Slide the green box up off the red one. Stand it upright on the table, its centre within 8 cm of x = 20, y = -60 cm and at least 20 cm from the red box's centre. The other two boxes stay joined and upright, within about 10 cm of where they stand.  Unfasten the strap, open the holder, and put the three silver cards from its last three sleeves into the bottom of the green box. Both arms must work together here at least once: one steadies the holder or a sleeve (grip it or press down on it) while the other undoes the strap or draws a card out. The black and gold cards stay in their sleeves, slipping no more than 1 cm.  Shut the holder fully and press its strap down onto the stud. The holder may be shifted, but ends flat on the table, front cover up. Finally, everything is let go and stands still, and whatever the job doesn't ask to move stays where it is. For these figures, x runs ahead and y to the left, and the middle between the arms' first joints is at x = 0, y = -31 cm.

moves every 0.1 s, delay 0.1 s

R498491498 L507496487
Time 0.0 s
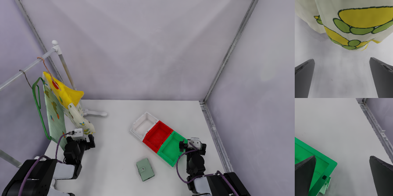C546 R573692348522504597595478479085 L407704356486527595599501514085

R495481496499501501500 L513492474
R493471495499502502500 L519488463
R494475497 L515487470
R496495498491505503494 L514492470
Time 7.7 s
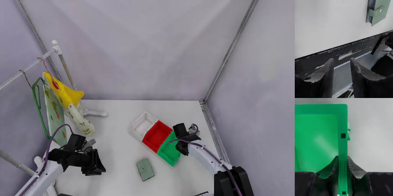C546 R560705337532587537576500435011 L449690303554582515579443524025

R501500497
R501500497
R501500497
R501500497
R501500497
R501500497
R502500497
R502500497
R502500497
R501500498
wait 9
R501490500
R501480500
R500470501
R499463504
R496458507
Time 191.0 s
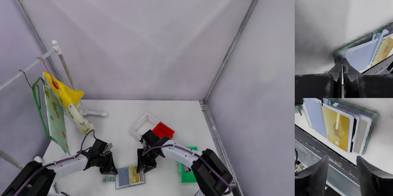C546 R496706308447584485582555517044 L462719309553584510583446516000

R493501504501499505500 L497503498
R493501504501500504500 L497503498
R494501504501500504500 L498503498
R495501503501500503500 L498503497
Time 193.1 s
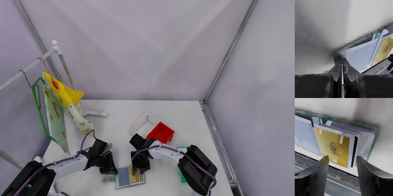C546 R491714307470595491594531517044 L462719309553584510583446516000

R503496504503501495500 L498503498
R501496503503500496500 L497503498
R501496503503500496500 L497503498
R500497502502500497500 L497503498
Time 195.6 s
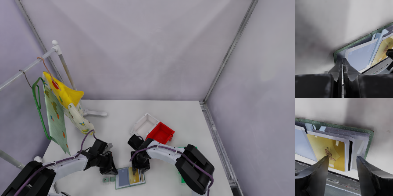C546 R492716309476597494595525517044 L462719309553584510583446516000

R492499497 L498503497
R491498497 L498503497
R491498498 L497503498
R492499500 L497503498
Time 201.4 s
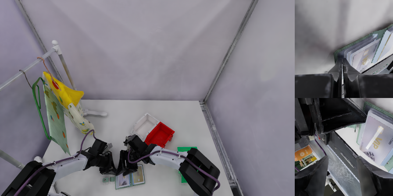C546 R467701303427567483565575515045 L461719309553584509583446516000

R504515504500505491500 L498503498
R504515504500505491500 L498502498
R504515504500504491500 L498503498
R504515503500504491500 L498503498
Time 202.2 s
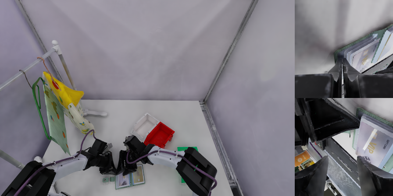C546 R468705304431571487570570513045 L461719309553584509583446516000

R502501499 L498503498
L498503498
L498503498
L498502498
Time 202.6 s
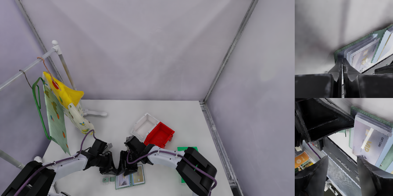C546 R469705304432573487572569512045 L461719309553584509583446516000

L498503498
L498503498
L498503498
R503500501501499494500 L498503498
R507502502503499487500 L498503498
R511504503504500480494 L498503498
R517510500505499475494 L498503498
R523516498504499472493 L498503498
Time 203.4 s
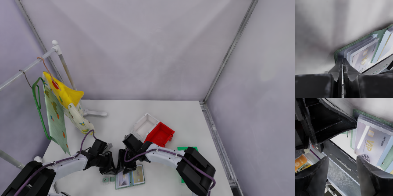C546 R468703306440579489578561514040 L461719309553584509583446516000

R526519498504499470500 L498503498
R527520498504499471500 L498503498
R526519499504499472500 L498503498
R524516498503499476500 L498502498
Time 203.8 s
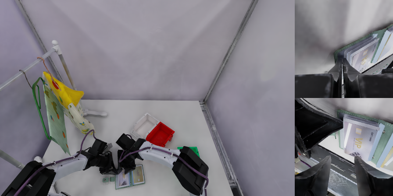C546 R470706306460591493590541516037 L461719309553584509583446516000

R523514499503499477495 L498503498
R522513499504499477495 L498503498
R520511499503499479500 L498502498
R518509498502499484500 L498503498
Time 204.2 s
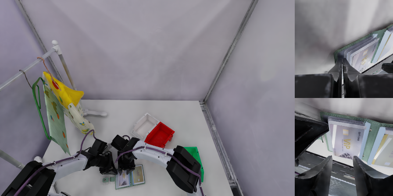C546 R472709306476597495595524518033 L461719309553584509583446516000

R517507498501500488500 L498502498
R516505499501500492500 L498503498
R512503500501500494500 L498503498
R510503500501500495500 L498503498
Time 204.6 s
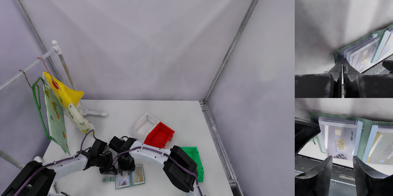C546 R475710306482598496597518518033 L461719309553584509583446516000

R509503499500500496500 L498503498
R507502499500500496500 L498503498
R505502499 L498502498
R504502499 L498503498
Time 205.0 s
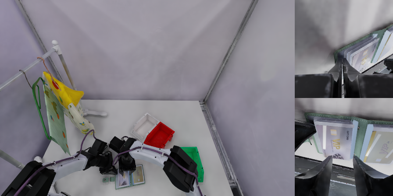C546 R477710305486599496597515518033 L461719309553584509583446516000

R501501500 L498503498
L498502498
L498503498
L498503498
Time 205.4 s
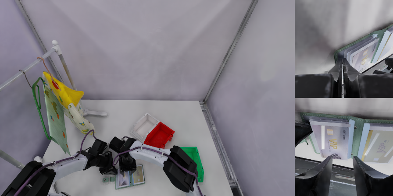C546 R477711305487599496597513518033 L461719309553584509583446516000

L498503498
L498503498
L498503498
L498503498
L498502498
L498503498
R499503499 L498503498
R498506499 L498503498
R497508499 L498503498
R496510499 L498503498
R495511499501500500500 L498503498
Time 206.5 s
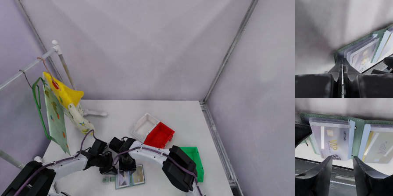C546 R477712305488599495597513518033 L461719309553584509583446516000

R495511499 L498503498
R496508500 L498503498
R497506501 L498503498
R499504502 L498503498
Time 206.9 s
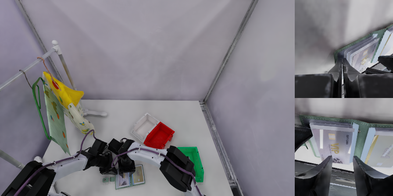C546 R476713305488599496597513519033 L461719309553584509583446516000

R499504502 L498503498
R500504501 L498503498
R500504501 L498503498
R500504501 L498503498
R501504500 L498503498
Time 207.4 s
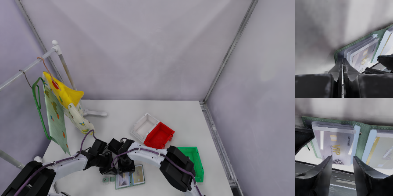C546 R475714305487599497597514519033 L461719309553584509583446516000

R502503499 L498503498
R503503499 L498503498
R502502499 L498503498
L498503498
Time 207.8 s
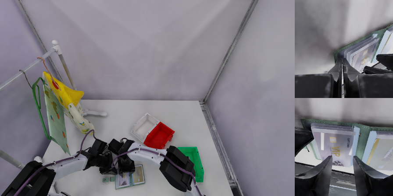C546 R475714305487599497597513519033 L461719309553584509583446516000

L498502498
R500502500 L498503498
R500505500 L498503498
R500507500 L498503498
R500509500 L498503498
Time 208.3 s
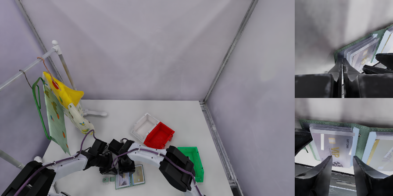C546 R476716305487599497597513519033 L461719309553584509583446516000

R500506500 L498503498
R499503501 L498502498
R499503501 L498503498
R499503501 L498503498
R499503501 L498503498
R499503501 L498503498
R499503501 L498503498
R499502500 L498503498
R498502500 L498503498
R497502500 L498503498
R496501500 L498503498
R494500500 L498503498
R493500499 L498503498
R492499499 L498503498
R490498499 L498503498
R490498499 L498503498
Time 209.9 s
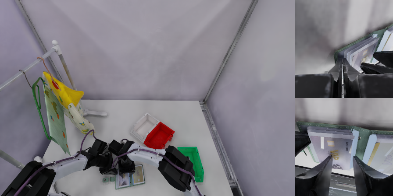C546 R475716305487599496597513518033 L462719309553584509583446516000

R491498499 L498502498
R494497499 L498503498
R494497499 L498502498
R494497499 L498502498
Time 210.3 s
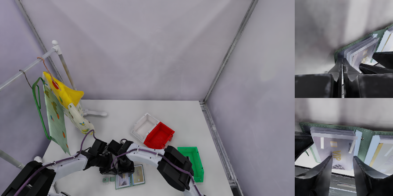C546 R475716305488599496597513518033 L462719309553584509583446516000

R494496499 L498503498
R494496499 L498502498
R494496499 L498503498
R494496499 L498503498
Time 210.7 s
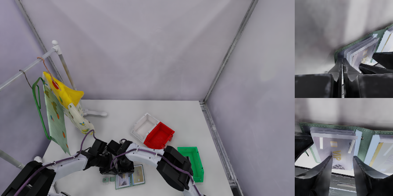C546 R474716305490599497598511519033 L462719309553584509583446516000

R495496500 L498503498
R495496500 L498502498
R495496500 L498502498
R495496500 L498503498
R495496500 L498502498
R495497500 L498502498
R494495500 L498502498
R493493499499499504500 L498503498
R492490499498499506500 L498503498
R492488499498500509500 L498502498
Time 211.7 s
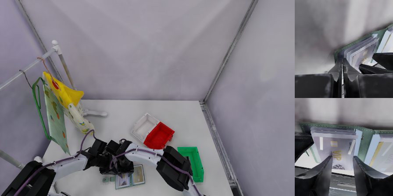C546 R474716305490599497598510518033 L462719309553584509583446516000

R491485499498499511500 L498502498
R491482499497499514500 L498503498
R491483499497499513500 L498502498
R491482499498499513500 L498502498
R491483499498499511500 L498503498
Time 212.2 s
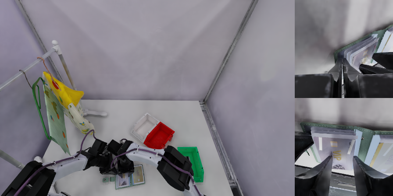C546 R474716305488599496598513518033 L461719309553584509583446516000

R491483499499499511500 L498502498
R491483499499499510500 L498503498
R491483499499499510500 L498502498
R491484499499499509500 L498502498
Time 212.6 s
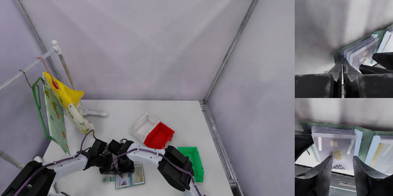C546 R474715304485599495597515517033 L461719309553584509583446516000

R492487500499499508500 L498502498
R492491500500499506500 L498502498
R493494500499499506500 L498502498
R493495500500499505500 L498502498
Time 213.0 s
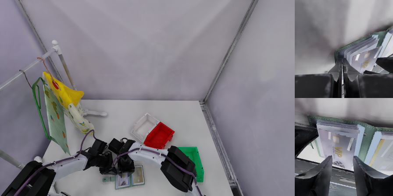C546 R474713304483598495597518517033 L461719309553584509583446516000

R493495500500499505500 L498502498
R493495500500499505500 L498502498
R493495500500499505500 L498502498
R493494501499499513500 L498502498
R493492500497499520500 L498502498
R494491501496499527492 L498502498
R494491502496499529492 L498502498
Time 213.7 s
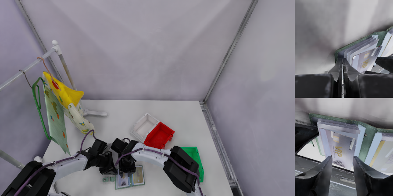C546 R474713304471595493594530515032 L461719308553584509583446516000

R496493503496498529485 L498502499
R496495503496497529490 L498502498
R496496503497497529489 L498502498
R495496503498497529495 L498502499
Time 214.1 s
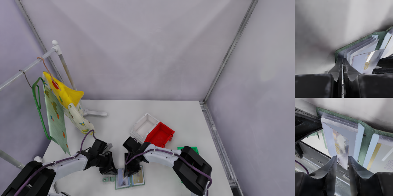C546 R475712304447584487583554512016 L461719308553584509583446516000

R498496504498498529495 L498502499
R500496505498499528500 L498502499
R503497506497500527500 L498502498
R504497506497501526500 L498502499
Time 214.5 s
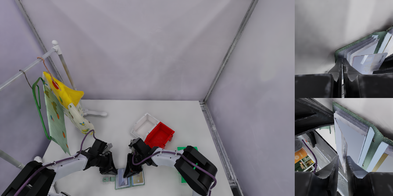C546 R474711303425564483563577511012 L461719308553584509583446516000

R504499506498501518500 L498502499
R503502506499501510500 L498502498
R502506506500501503500 L498502499
R502508505 L498502499
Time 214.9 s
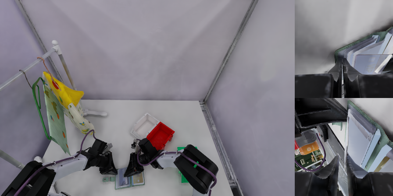C546 R475709303416551482550586510012 L461719308553584509583446516000

R503508505 L498502498
R503508505 L498502498
R503507505 L498502498
R503507504500502498500 L498502499
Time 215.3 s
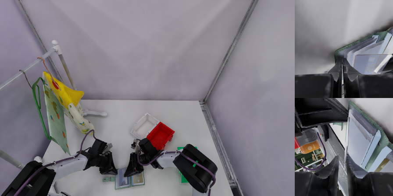C546 R475709304415550481549587510012 L461719308553584509583446516000

R503507503499502498500 L498502498
R503506501499502497500 L498502498
R503506501499502497500 L498502499
R503505499499501497500 L498502499
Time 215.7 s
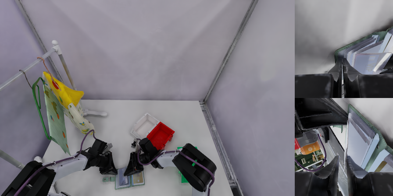C546 R474709305415549482548587510012 L461719308553584509583446516000

R503505499499501497500 L498502499
R505506499499502495500 L498502499
R507506500499502494500 L498502498
R509506500499502493500 L498502498
R510505499499502492500 L498502499
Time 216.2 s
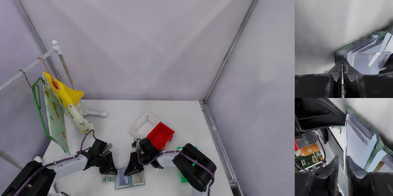C546 R475710305416551483550586509012 L461719308553584509583446516000

R508502499499501494500 L498502499
R506500498500500496500 L498502499
R504497499 L498503498
R502496499 L498502498
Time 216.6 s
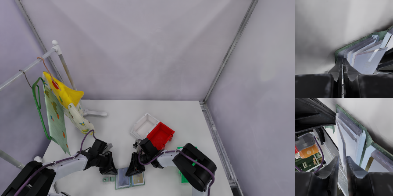C546 R477712305418554483554584506012 L461719308553584509583446516000

R502495499 L498502499
R502495499 L498502499
R501495499 L498502499
R500495500 L498502499
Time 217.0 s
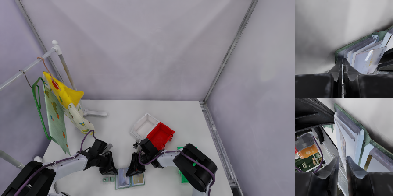C546 R477712305418555484555583507012 L462719308553584509583446516000

R500497500 L498502498
L498502499
L498502499
R498499501 L498502499
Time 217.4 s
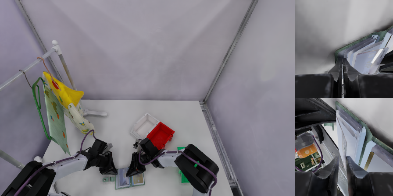C546 R478711304419556483555583507012 L462719308553584509583446516000

R498498501 L498502499
R498499501 L498502499
R498499501 L498502499
R498498501 L498503499
R498499501 L498502499
R498499501 L498502499
L498502499
L498502499
L498503499
R499498500 L498502499
R499497500 L498502499
R499495500 L498502499
R499494499 L498502499
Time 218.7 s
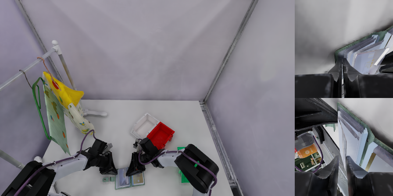C546 R477711305418555484555583508012 L462719308553584509583446516000

R500495499 L498502499
R500495499 L498502499
R500497499 L498502499
R500498498 L498502499
